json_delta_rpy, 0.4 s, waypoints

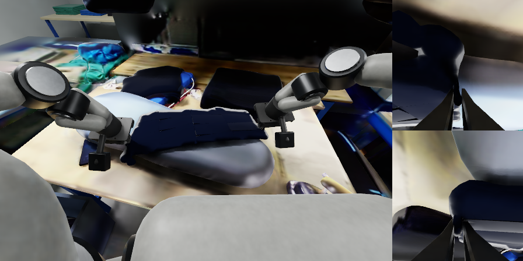R 422 -169 127, 33 3 -95, -8 100 0, 9. L 362 276 130, 33 -2 -94, 9 100 1, 9. Base. Camera 62 58 492, 68 0 -73, -1 -100 -1

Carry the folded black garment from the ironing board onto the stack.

{"right": {"position": {"x": -3.7, "y": 47.7, "z": 147.6}, "rotation": {"roll": -0.2, "pitch": -0.5, "yaw": -0.2}, "grip": 0.00}, "left": {"position": {"x": 9.5, "y": -48.7, "z": 145.2}, "rotation": {"roll": -0.5, "pitch": -0.4, "yaw": -0.5}, "grip": 0.00}}
